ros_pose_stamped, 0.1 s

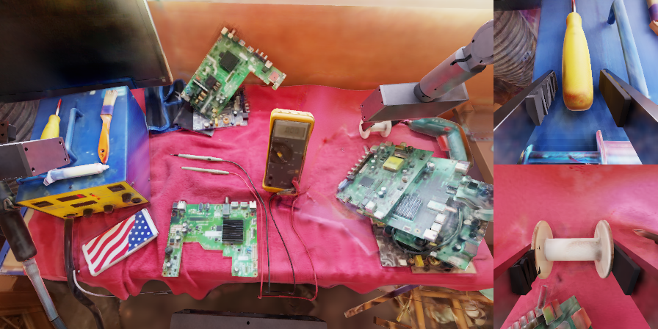R 679 -323 29, 26 3 -97, 11 -99 0, 55. L 508 390 156, 63 19 -75, 23 -97 -5, 42. Camera 294 -10 529, 46 4 -89, 4 -100 -2
right_pose: {position: {x: 0.6788, y: -0.3231, z: 0.0289}, orientation: {x: -0.990, y: -0.056, z: -0.130, w: 0.008}}
right_gripper: {position: 0.0555}
left_pose: {position: {x: 0.5078, y: 0.3900, z: 0.1564}, orientation: {x: -0.931, y: -0.099, z: -0.344, w: 0.065}}
left_gripper: {position: 0.0419}

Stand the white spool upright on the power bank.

right_pose: {position: {x: 0.6780, y: -0.3231, z: 0.0280}, orientation: {x: -0.990, y: -0.056, z: -0.130, w: 0.008}}
right_gripper: {position: 0.0141}
left_pose: {position: {x: 0.5078, y: 0.3900, z: 0.1564}, orientation: {x: -0.931, y: -0.098, z: -0.344, w: 0.065}}
left_gripper: {position: 0.0411}
